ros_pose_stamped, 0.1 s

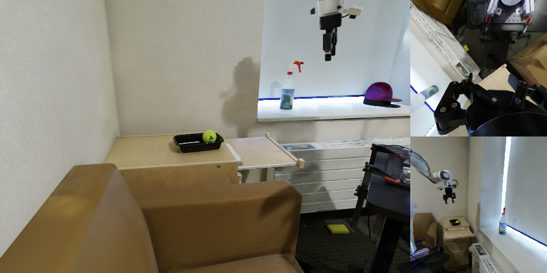R 411 -62 392, -12 -19 -97, -6 98 -19, 88. Camera 183 1073 424, 57 -75 -33, -80 -61 0
pose: {position: {x: 0.4113, y: -0.0621, z: 0.3921}, orientation: {x: 0.023, y: -0.993, z: 0.096, w: 0.061}}
gripper: {position: 0.0883}

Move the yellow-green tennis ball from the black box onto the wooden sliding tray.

pose: {position: {x: 0.4759, y: -0.0059, z: 0.3552}, orientation: {x: 0.040, y: -0.993, z: 0.109, w: 0.013}}
